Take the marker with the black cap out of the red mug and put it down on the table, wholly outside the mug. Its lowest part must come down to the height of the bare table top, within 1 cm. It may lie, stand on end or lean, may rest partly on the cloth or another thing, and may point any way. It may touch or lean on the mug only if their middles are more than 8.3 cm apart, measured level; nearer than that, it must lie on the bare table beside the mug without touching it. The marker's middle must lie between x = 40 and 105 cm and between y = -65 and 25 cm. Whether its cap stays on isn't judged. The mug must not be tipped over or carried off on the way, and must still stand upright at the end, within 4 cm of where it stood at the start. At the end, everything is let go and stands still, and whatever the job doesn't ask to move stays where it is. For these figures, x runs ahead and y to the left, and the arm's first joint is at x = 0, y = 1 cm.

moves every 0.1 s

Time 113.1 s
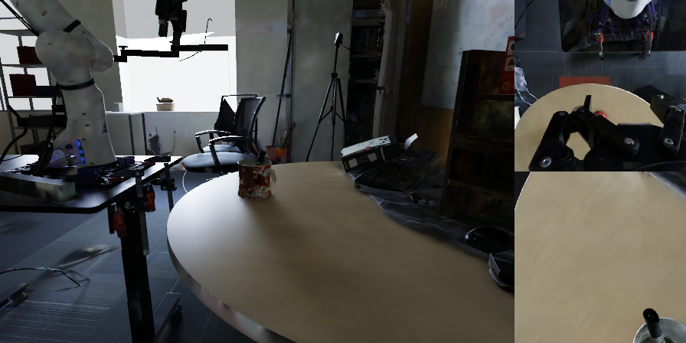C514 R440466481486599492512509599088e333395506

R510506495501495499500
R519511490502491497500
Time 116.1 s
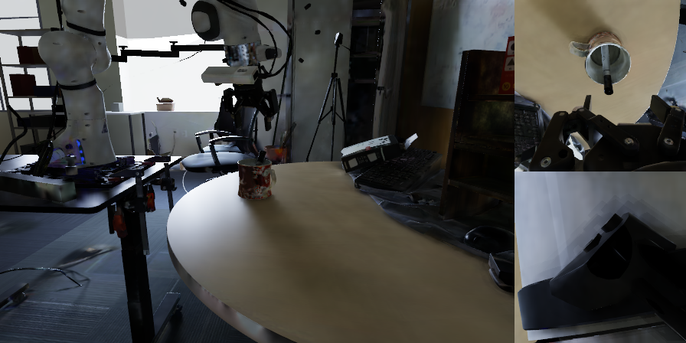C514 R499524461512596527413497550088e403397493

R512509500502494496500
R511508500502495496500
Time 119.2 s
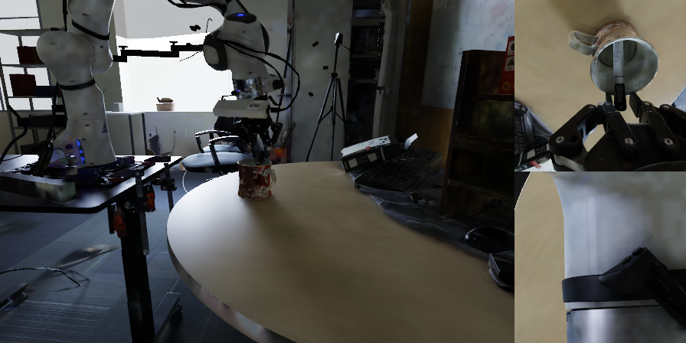C514 R504540465514594530410499543028e415405492

R500500500500500500467
R500500500500500500477
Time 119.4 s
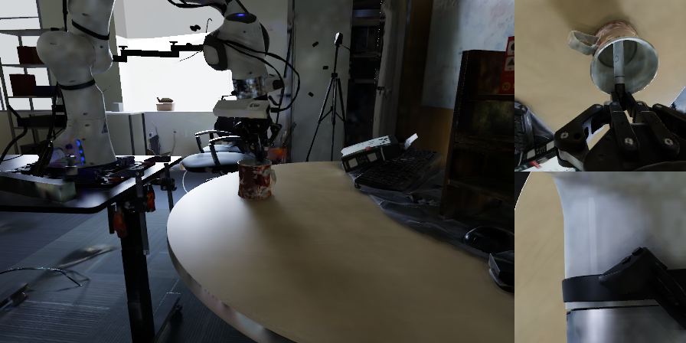C514 R504540465514594530410499543017e415405492

R500500500500500500483
R500500500500500500483
R502493503500500500483
R503486507
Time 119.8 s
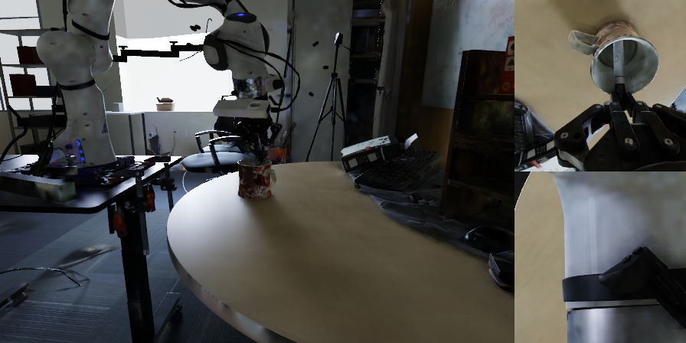C514 R504540465514594530410499543017e415405492

R507472516495500502490
R509459525491500504490
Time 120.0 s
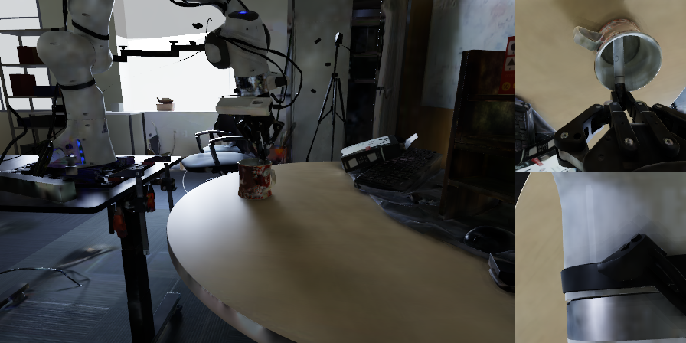C514 R506538466514595529410500543017e414404493

R509452533485500508490
R508449536481501510490
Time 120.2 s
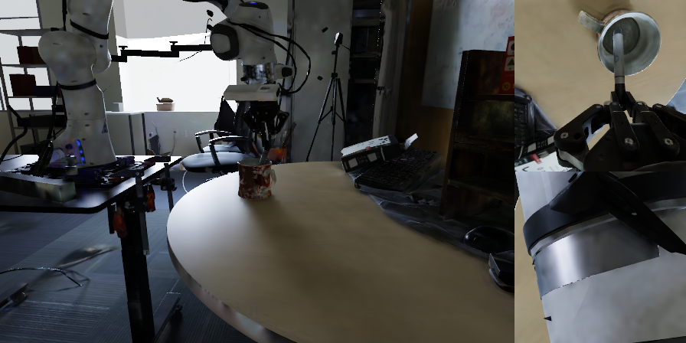C514 R509532471511597521409501542017e412402496

R503457530480501510490
R498467523481502511490
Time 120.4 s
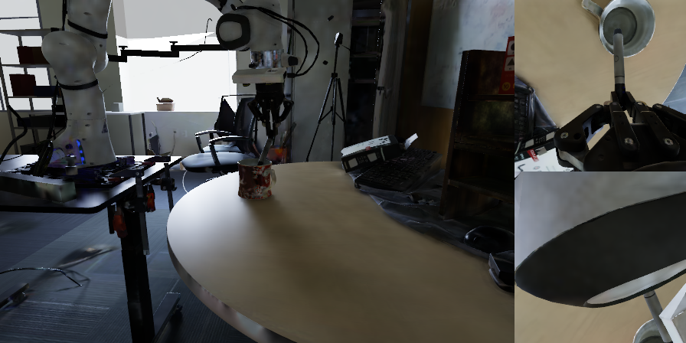C514 R512526477507599512409501541017e410400500

R493480509487502508490
R491488499492502506490
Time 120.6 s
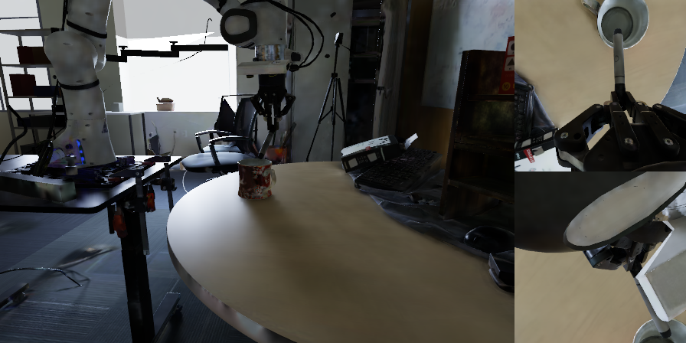C514 R513523481504600506409501541017e409400502

R489493492495502504490
R489494491497502504490
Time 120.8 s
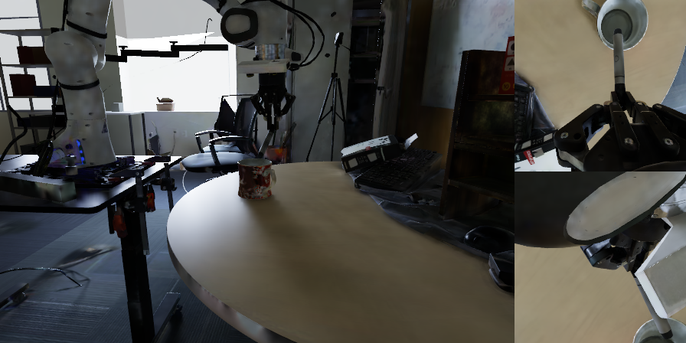C514 R512523480504600505409501542017e409400502

R490494493497502503490
R490494497497502503490
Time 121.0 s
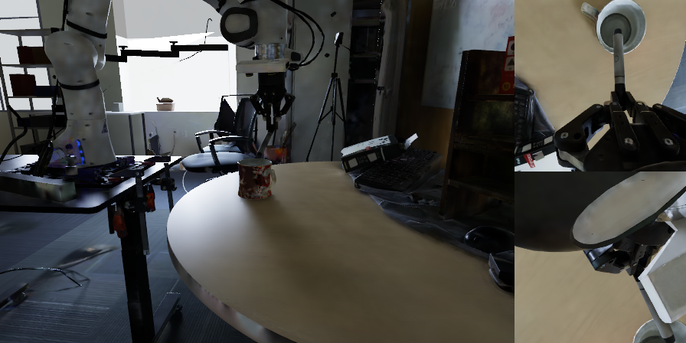C514 R511523478502600504409501542017e409400502

R493494499498501502490
R495494502
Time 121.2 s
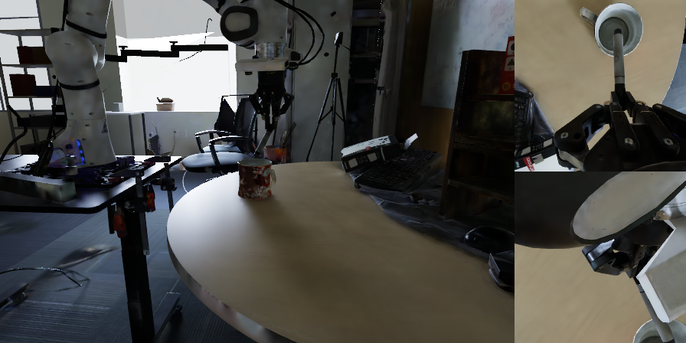C514 R511523478501600503410500543017e409400503

R496496502
R497498500
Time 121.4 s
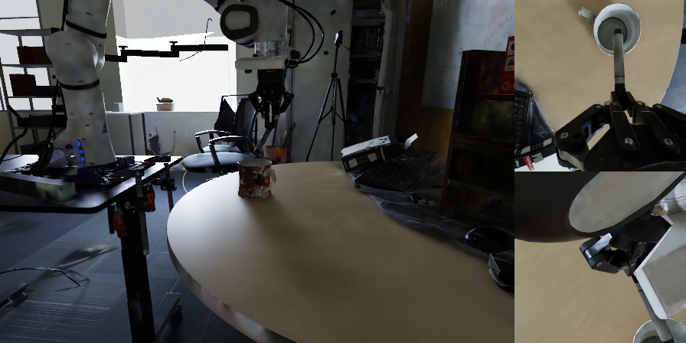C514 R510522479501600502410500543017e408399503

R497500499
R498501500
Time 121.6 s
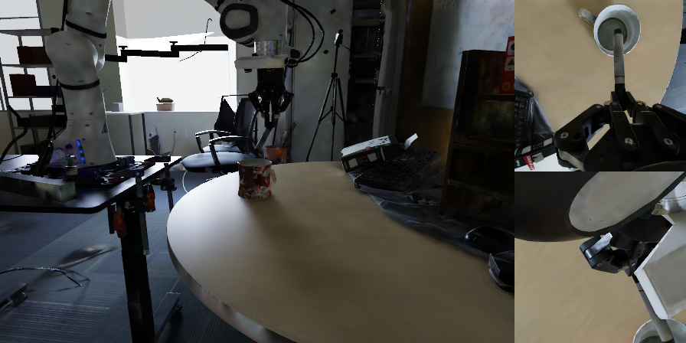C514 R510521478501600502410500543017e408399503

R498502500
R498501501
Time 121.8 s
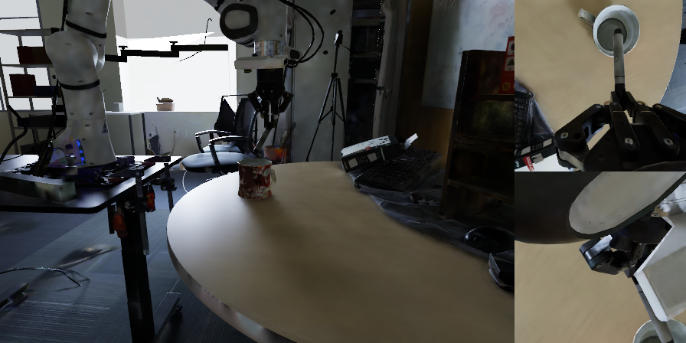C514 R510522478501600502410500543017e408399503

hold
hold
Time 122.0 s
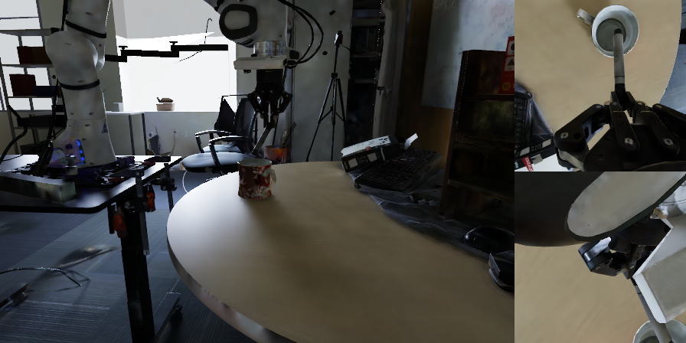C514 R510522478501600503410499543017e408399503

hold
hold
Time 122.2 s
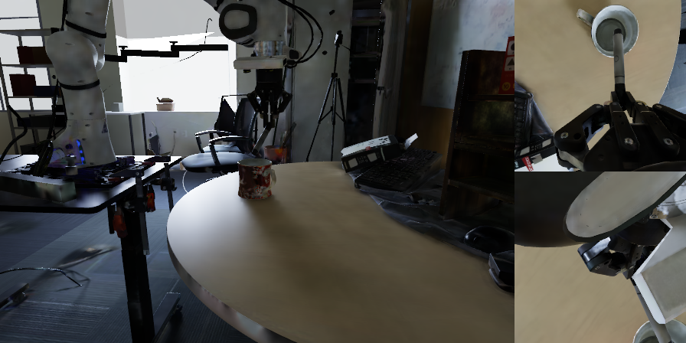C514 R509522478501600503410499543017e407399503

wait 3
R508501511496500502490
R515501523491500504490
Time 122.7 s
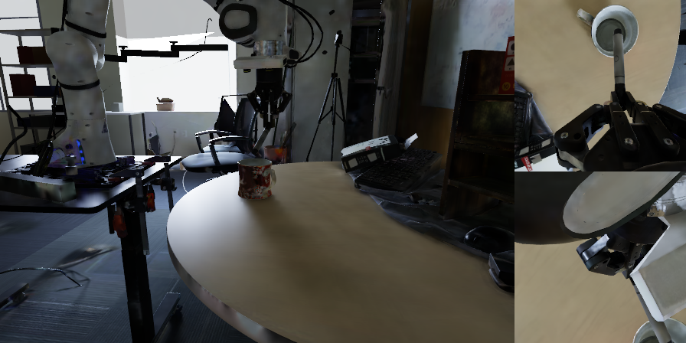C514 R509521479500600502410500543017e407399503

R522502535488500506490
R528505542486501507490
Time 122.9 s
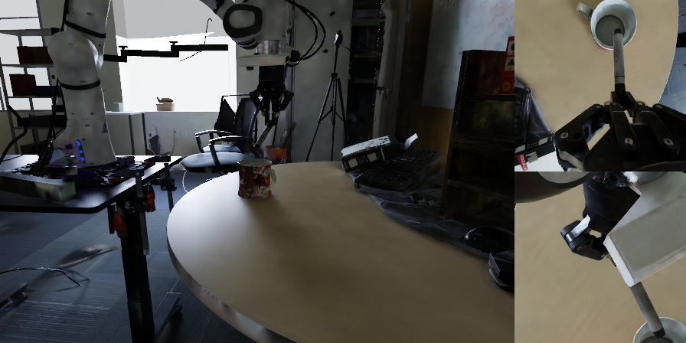C514 R511521484499600497409501542017e407399505

R532509541485501508490
R527511525488502507490
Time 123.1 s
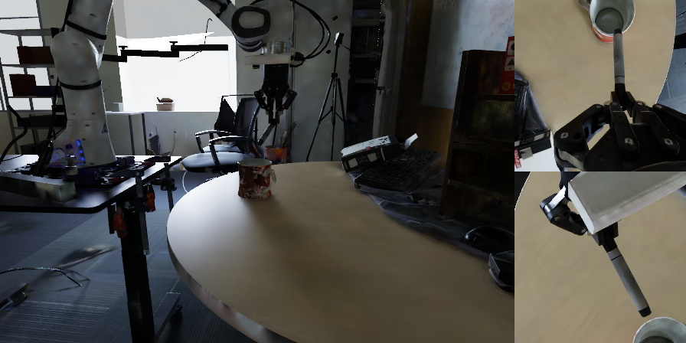C514 R513520492496599490409501542017e410401509

R527520519487502508490
R526528516486502508490
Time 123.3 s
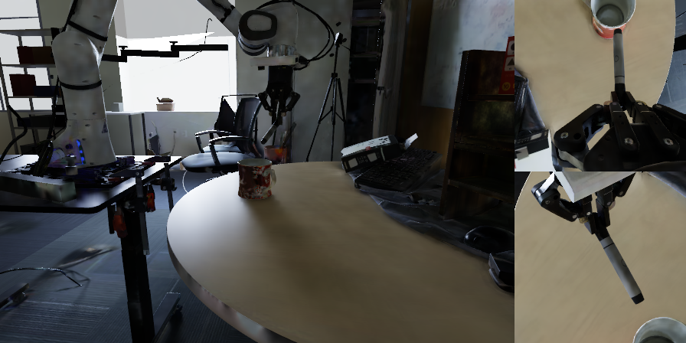C514 R517522497493598483409501542017e414404513

R527533520484502509490
R524543518483502509490
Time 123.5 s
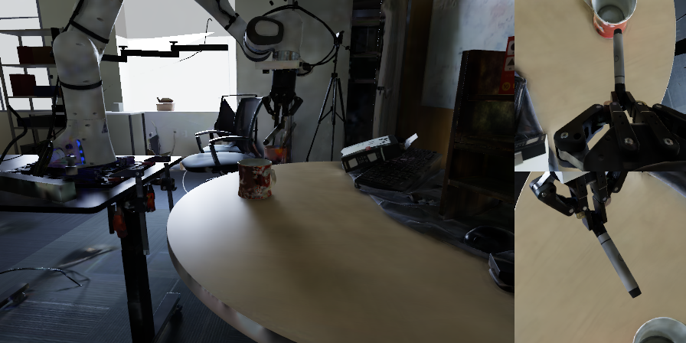C514 R518524499490597478409500542017e417407515

R522550514483502509490
R519555509482502509490
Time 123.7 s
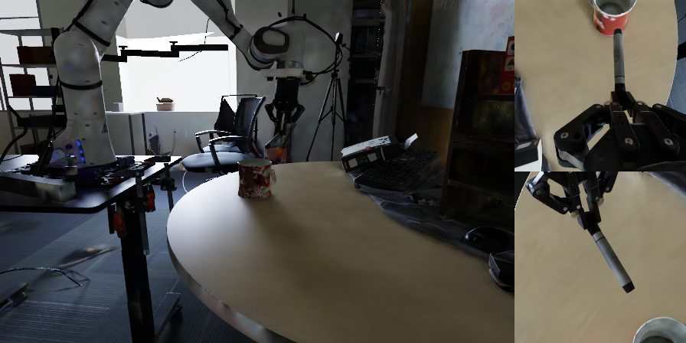C514 R520532503486594469409500542017e423414521

R516543502487502507490
R514543500489502506490
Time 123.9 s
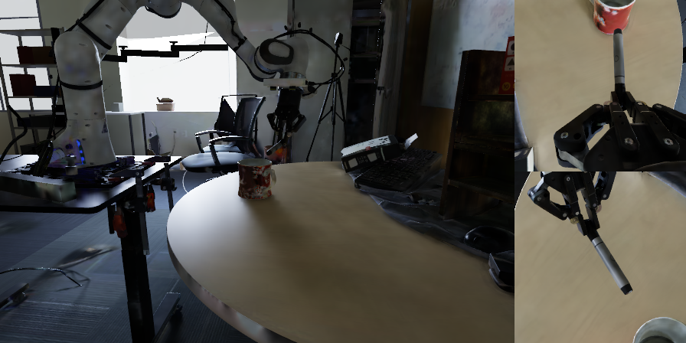C514 R521539504483591463409500542017e427420524

R512544498490502505490
R510548498490501505490
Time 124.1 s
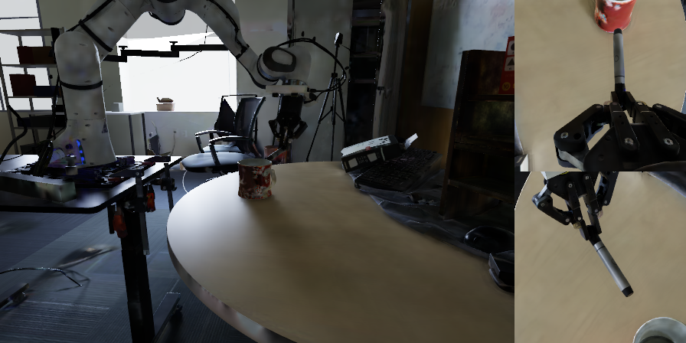C514 R522544503481589459409500542017e430425526

R508539499492501504490
R507542501494501503490
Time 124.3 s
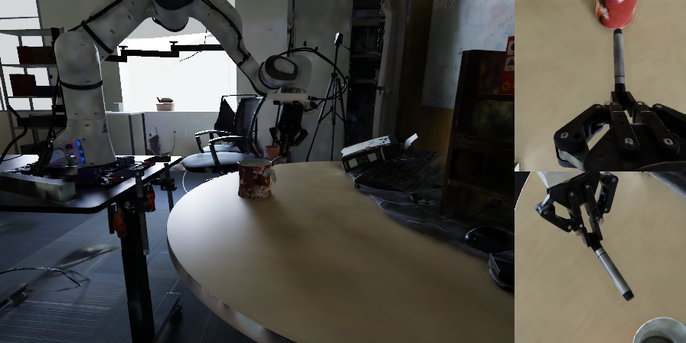C514 R523549503480588456409500542017e433430527

R506543501496501502490
R506539500498501502490
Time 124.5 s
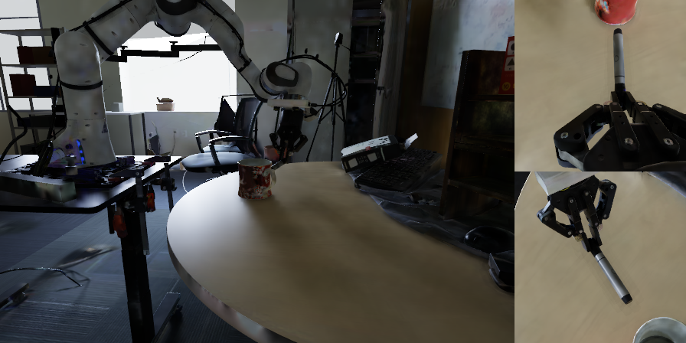C514 R522553504479587455409500542017e434432528

R507536500
R508528500
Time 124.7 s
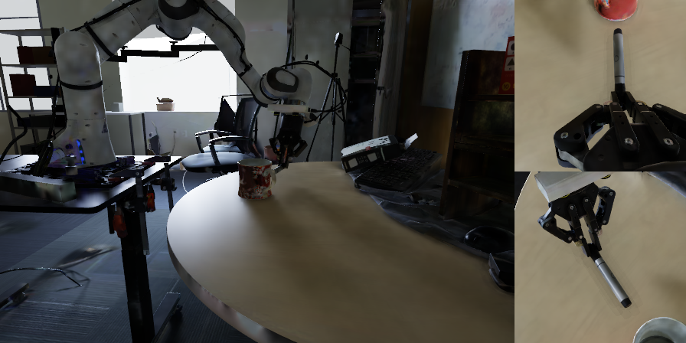C514 R522558504478586454409500542017e435436529

R508521500
R507517500
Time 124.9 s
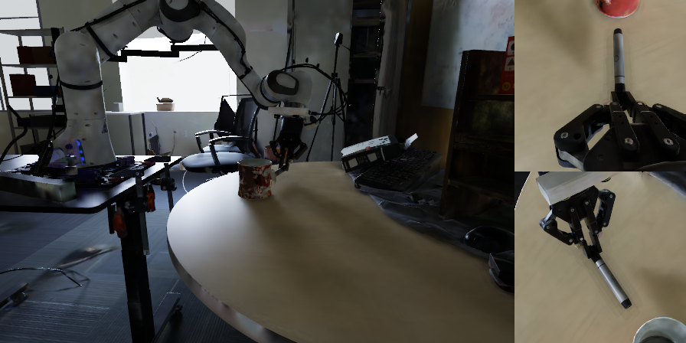C514 R522559504478586454409500542017e436437529

R507515500
R506513500501502500527
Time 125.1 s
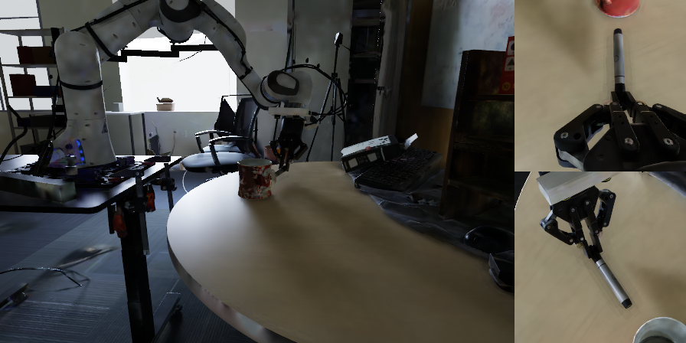C514 R523559504478586454409500542017e436437529

R506512500501502500527
R505511501501502500540
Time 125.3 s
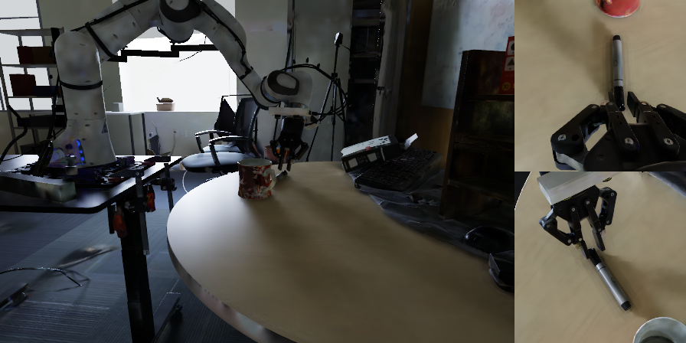C514 R523559503479586454409500542031e436438529

R505510501501502500535
R505501503500501500540
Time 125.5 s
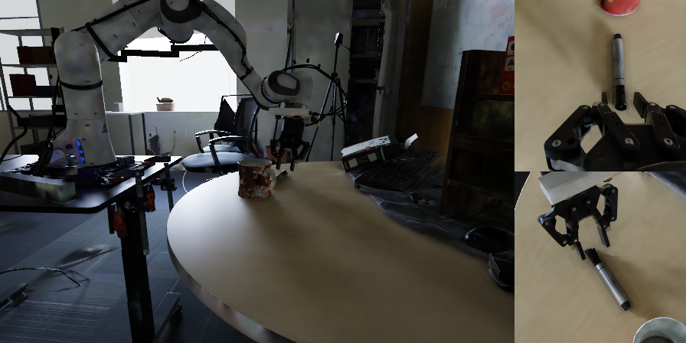C514 R524560504479586454409500542050e436438528

R505491505500501501540
R506472510500501501533
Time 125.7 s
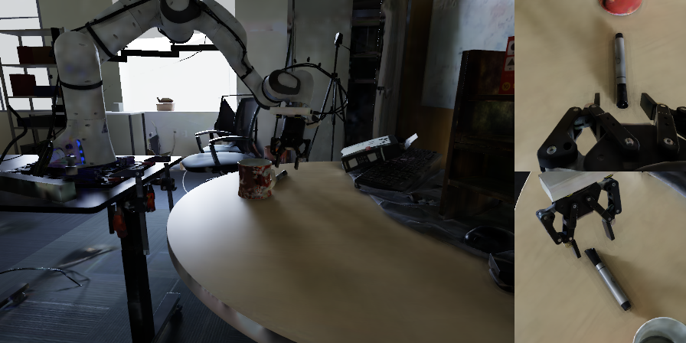C514 R525559504479586454409501542064e437438528

R505455513500501501524
R504445515500501502514
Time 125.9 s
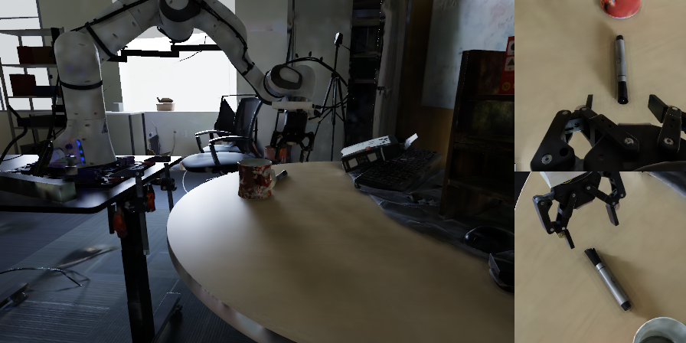C514 R526555505480586454410501543083e436437528

R502440516500501502505
R498458512
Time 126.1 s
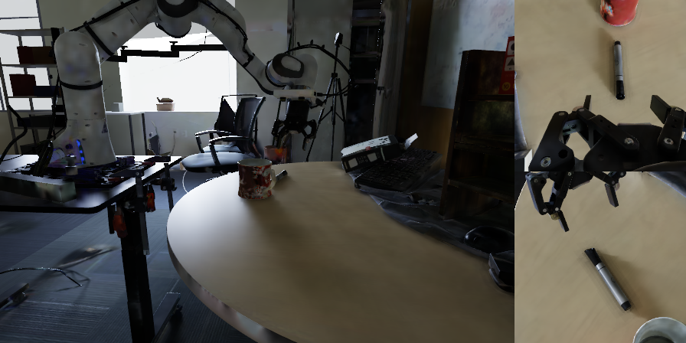C514 R528543508480587454410502543088e434433528

R495478507
R493494503500500503500
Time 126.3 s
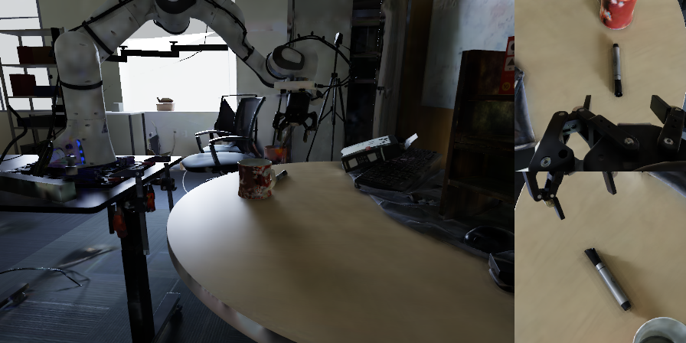C514 R529539509480587455410502544088e433431528

R493503500500499503500
R493504500499499503500
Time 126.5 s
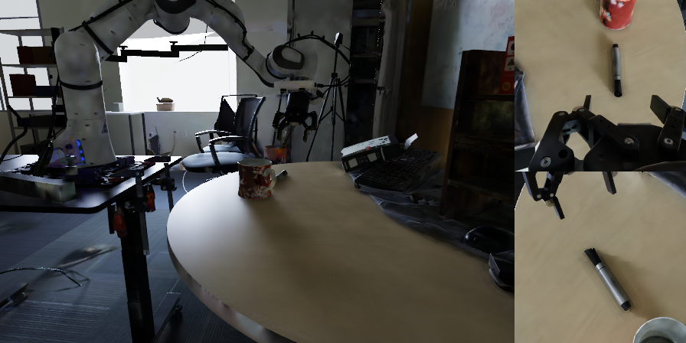C514 R528539509480587455410502544088e433431528

R493504500499499503500
R494504500
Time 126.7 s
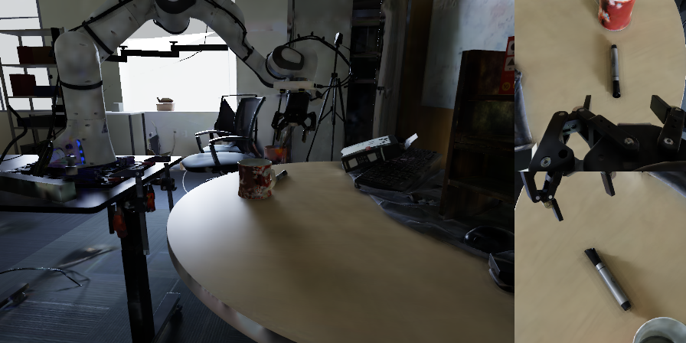C514 R527539509479586454410501544088e433431528

R497503500
R499502499
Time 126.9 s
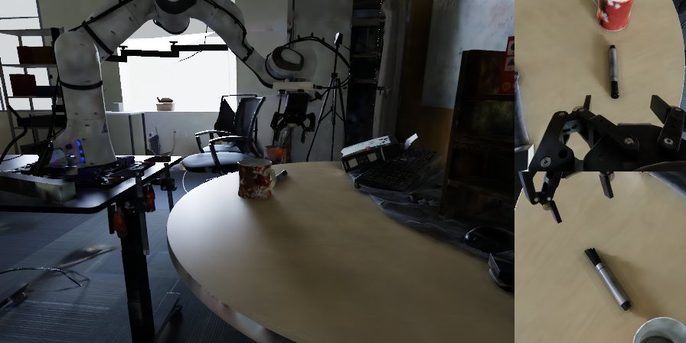C514 R527540509478586454410500543088e433431528

hold
hold
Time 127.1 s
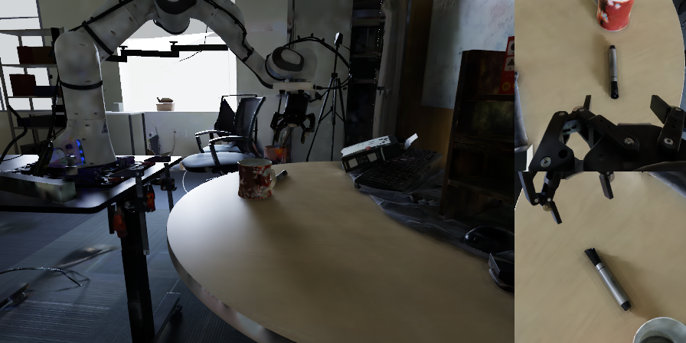C514 R527540509478586454410500543088e433431528

hold
hold
